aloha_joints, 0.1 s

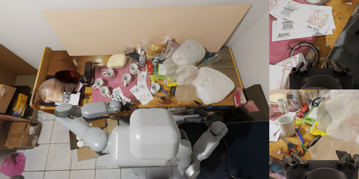R joints 84 -73 -86 116 3 -28 -80, 300 -448 176, 74 32 -59, 41 -91 2, 89. L joints -5 -34 79 -121 -71 36 -18, 325 62 42, 26 -43 -86, -85 -52 1, 32. Camera 14 16 1320, 35 1 -94, -2 -100 -2
[-0.088, -0.592, 1.379, -2.107, -1.239, 0.624, -0.323, 0.35, 1.464, -1.268, -1.507, 2.024, 0.057, -0.497, -1.393, 1.00]

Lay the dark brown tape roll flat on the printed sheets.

[-0.093, -0.609, 1.392, -2.092, -1.244, 0.616, -0.332, 0.35, 1.464, -1.268, -1.507, 2.024, 0.057, -0.497, -1.393, 1.00]
